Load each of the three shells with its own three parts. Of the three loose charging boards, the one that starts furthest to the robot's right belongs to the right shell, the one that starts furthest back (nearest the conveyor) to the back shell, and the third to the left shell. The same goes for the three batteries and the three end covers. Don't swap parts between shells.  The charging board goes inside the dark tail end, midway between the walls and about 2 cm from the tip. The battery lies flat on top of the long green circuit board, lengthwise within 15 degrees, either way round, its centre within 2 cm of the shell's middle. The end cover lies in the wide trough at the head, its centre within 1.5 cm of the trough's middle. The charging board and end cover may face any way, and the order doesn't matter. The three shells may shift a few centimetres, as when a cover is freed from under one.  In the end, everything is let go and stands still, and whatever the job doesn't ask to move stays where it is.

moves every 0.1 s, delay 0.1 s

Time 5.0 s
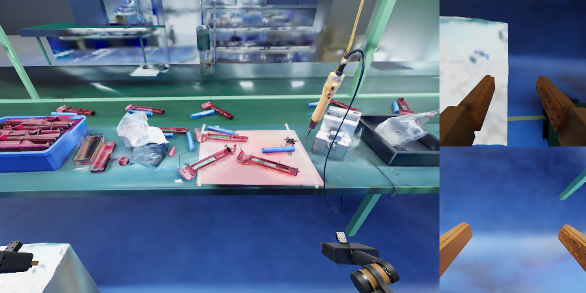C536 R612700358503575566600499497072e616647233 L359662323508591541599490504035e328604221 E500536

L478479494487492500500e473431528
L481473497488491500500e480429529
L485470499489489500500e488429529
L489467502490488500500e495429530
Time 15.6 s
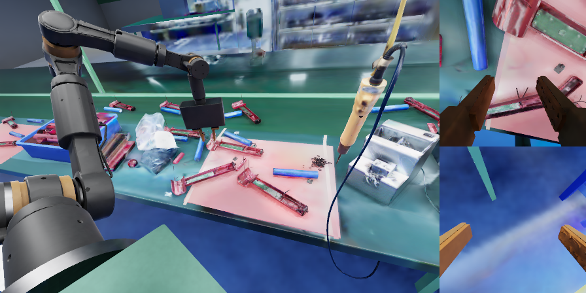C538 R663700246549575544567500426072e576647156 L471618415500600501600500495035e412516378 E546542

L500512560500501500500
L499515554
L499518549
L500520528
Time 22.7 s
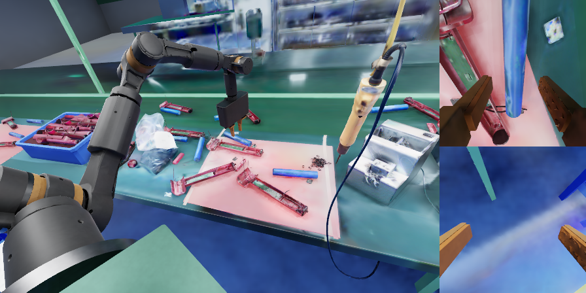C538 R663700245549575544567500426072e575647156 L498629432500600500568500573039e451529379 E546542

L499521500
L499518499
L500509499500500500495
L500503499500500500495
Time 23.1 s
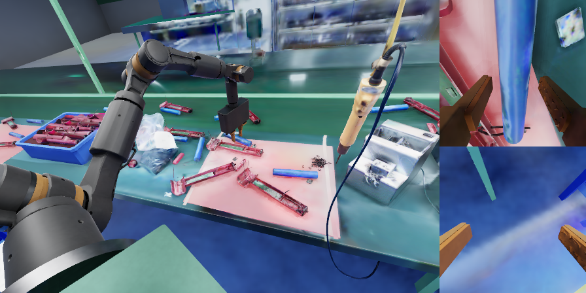C538 R663700245549575544567500426072e575647156 L497636432499600500569501573038e452533380 E546542

L500500500500500500492
L500500500500500500492
L500500500500500500492
L500500500500500500492
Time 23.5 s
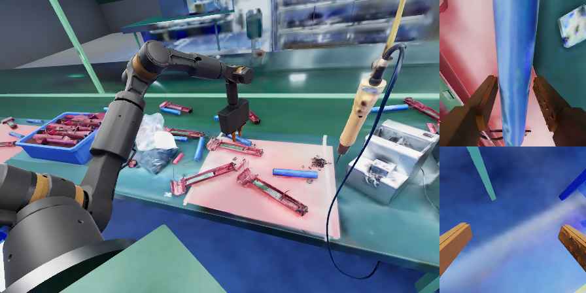C538 R663700245549575544567500426072e575647156 L497637432499600500569501573028e452533380 E546542

L500500500500500500492
L500500500500500500492
L500500500500500500495
L500493500500500500495
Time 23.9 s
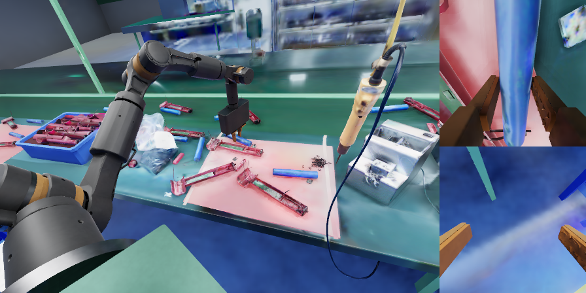C538 R663700245549575544567500426072e575647156 L497637432499600500569501573026e452533380 E546542

L500487500500500500506
L501474500500499500500
L501463499500498500500
L505468496501491499500
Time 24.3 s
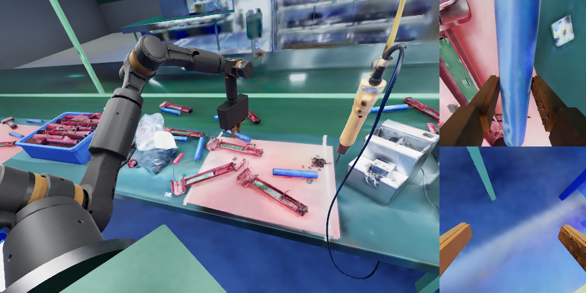C538 R663700245549575544567500426072e575647156 L497629432498600499568502573026e451529379 E546542

L508477493501484499500
L505494487500484500500
L502508483500485500500e495492498
L498511485500492500500e491495501
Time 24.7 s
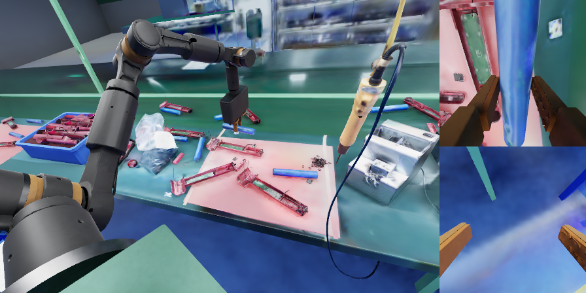C538 R663700245549575544567500426072e575647156 L499623427499600500550501587026e451522376 E546542

L496511488
L497506495
hold
hold
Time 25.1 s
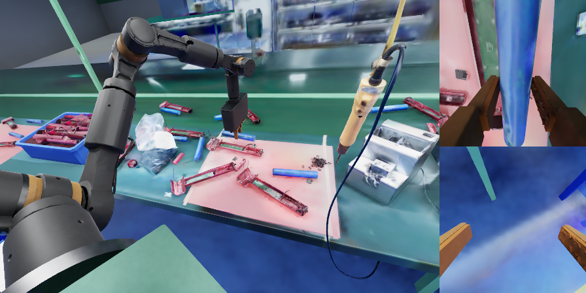C538 R663700245549575544567500426072e575647156 L499627423499600500547501588026e449521376 E546542

hold
L497501495
L494502490
L492504485
L491506482
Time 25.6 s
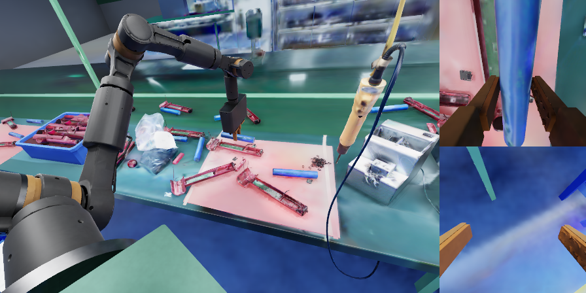C538 R663700245549575544567500426072e576647156 L497627420499600500547500588026e448519376 E546542

L494511490
L498515498
L499512500
L500508499
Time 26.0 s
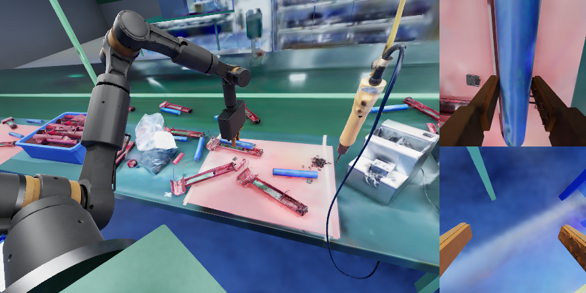C538 R663700245549575544567500426072e576647156 L495632417500600500547500588026e446518376 E546542

L500504499500499500514
L500502499500499500507
hold
hold
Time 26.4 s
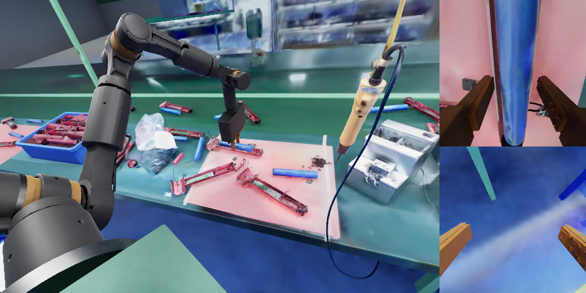C538 R663700245549575544567500426072e576647156 L495634417500600500546500589035e447519376 E546542

hold
hold
L500491500
L500482500
L504475502500510500500
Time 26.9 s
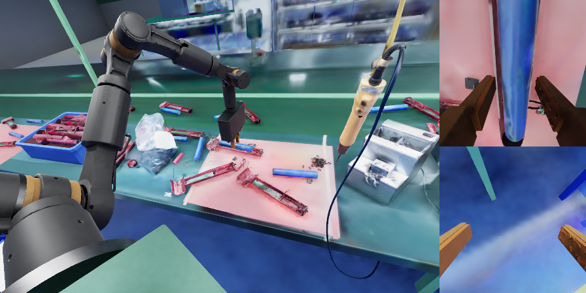C538 R663700245549575544567500426072e576647156 L495632417499600500546500589033e446518376 E546542

L507472502499519500500
L513484502499534499500
L519496503500548499500
L521501502500552499500
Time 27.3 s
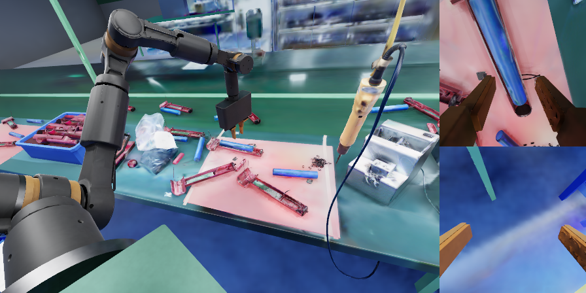C538 R663700245549575544567500426072e576647156 L499622418499600500579501562033e444518376 E546542

L521501502500554500500
L521502502500555500495
L520502502500555500495
L518505501499547500495
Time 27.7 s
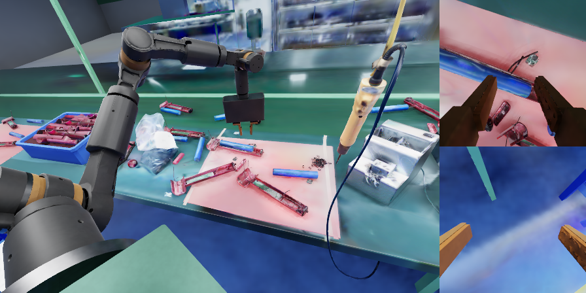C538 R663700245549575544567500426072e576647156 L508622419499600500598501481030e447527379 E546542

L516508501499540500500
L509513500500523500500
L503517500500507500500
L501511500
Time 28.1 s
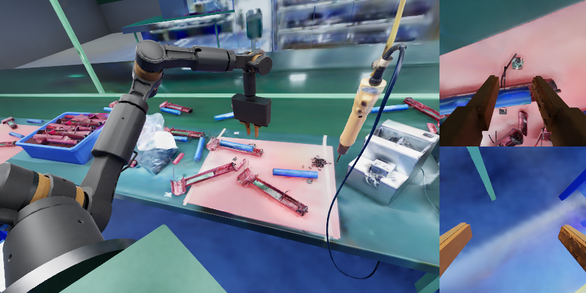C538 R663700245549575544567500426072e576647156 L513626420499600500579501438027e452534380 E546542

L500503499
hold
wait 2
L502508498500501499500
L504516497500502499500
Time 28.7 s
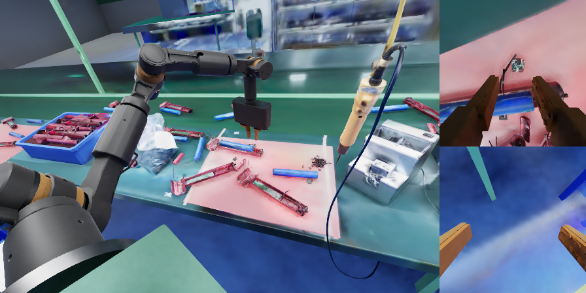C538 R663700245549575544567500426072e576647156 L513629420499600500577501437027e452536380 E546542

L501521498
L500525499
L499518499
L499510499
